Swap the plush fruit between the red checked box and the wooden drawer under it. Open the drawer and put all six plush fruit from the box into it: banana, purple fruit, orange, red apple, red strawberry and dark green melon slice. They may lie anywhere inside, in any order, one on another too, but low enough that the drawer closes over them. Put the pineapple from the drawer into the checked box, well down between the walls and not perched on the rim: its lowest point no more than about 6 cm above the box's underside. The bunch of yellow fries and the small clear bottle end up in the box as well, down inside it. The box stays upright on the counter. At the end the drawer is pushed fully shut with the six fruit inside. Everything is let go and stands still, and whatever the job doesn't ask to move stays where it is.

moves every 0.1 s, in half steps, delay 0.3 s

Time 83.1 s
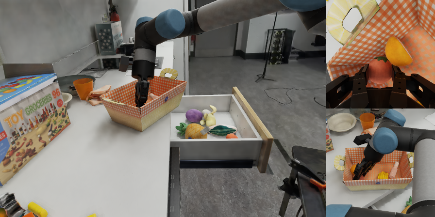C527 R477579398489584447472548583038

R609402575518502495490
R653440555527504494490
R684466540534504492490
R704488529538504491490
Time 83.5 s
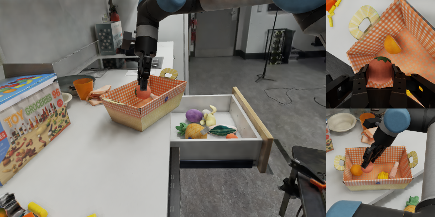C527 R480562409489585448472548583038

R715500522540504491490
R718520519543506490490
R719534517543506490490
R705568514543506490490
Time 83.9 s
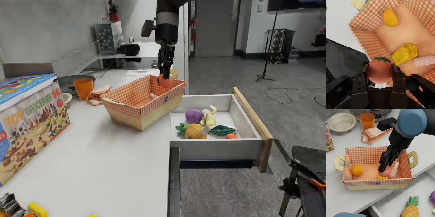C527 R501557414492591459475537589038

R691596512541506489490
R658634511536504492490
R631662509531504493490
R596686506527502494490
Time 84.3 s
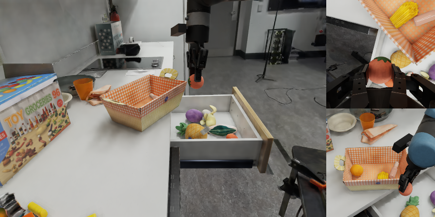C527 R527561417495597476478522595038

R570702505523502494490
R551706503520502496490
R539706502518502497490
R529684501513502498490
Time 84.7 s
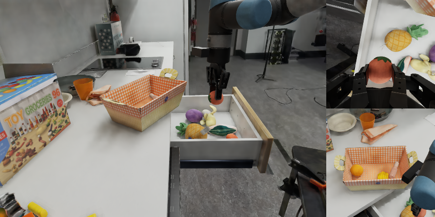C527 R542576418497599488480511597038

R521662500511502497490
R515636500507502498490
R510616501
R506600500
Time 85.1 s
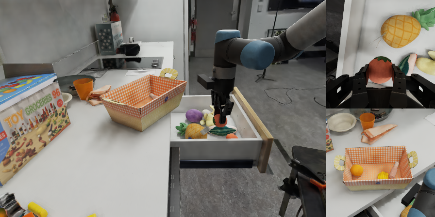C527 R548603418499600498481502598038

R504588501
R502564501500500500523
R500544500500500500523
R500528500500500500523
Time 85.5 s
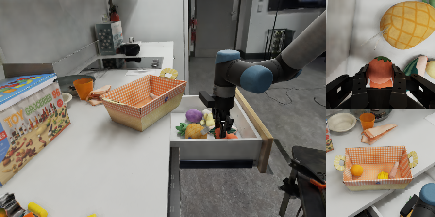C527 R550616418500600500481500598038

R500516500500500500523
R500510500500500500522
R500506500500500500508
R500506500
